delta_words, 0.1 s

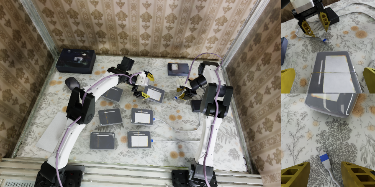R 239 843 527, -64 77 -8, -13 0 99, 41. L 62 785 528, 89 43 -16, -28 23 -93, 92. Camera 884, 1 85 53, 100 -1 0

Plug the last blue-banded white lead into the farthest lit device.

R left 2 down 2 cw 1 tipleft 2 close 1 L right 1 down 6 away 1 tipaway 0 open 1
